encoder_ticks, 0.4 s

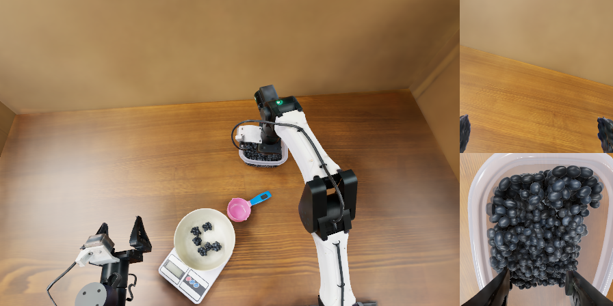R joints 13 137 127 -72 1 -70, 489 -141 102, 15 3 -99, 98 -13 14, 36. L joints 4 2 2 -5 2 -14, 246 259 195, 100 3 -8, 5 -97 25, 88. Camera 71 -4 865, 47 -2 -88, -7 -100 -1
2193,3602,3493,1231,2055,1251,36,2090,2072,2068,1996,2069,1889,88

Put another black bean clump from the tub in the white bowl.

2188,3608,3456,1249,2048,1247,31,2090,2072,2068,1996,2069,1889,88
